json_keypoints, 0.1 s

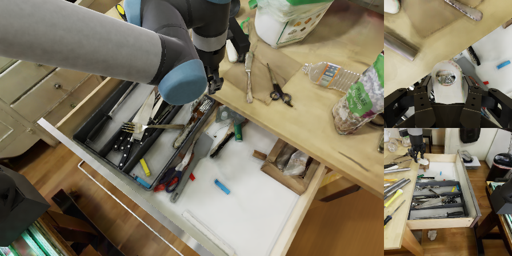R 591 -221 287, 4 -2 -100, -51 -86 0, 48. Camera 241 -459 833, 35 29 -89, 65 -76 0
{"arm": {"points": [586.4, -218.5, 406.7, 607.9, -191.8, 286.8, 573.5, -250.1, 286.8]}}

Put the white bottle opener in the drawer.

{"arm": {"points": [584.7, -220.7, 402.6, 595.8, -211.1, 282.7, 581.7, -234.7, 282.6]}}
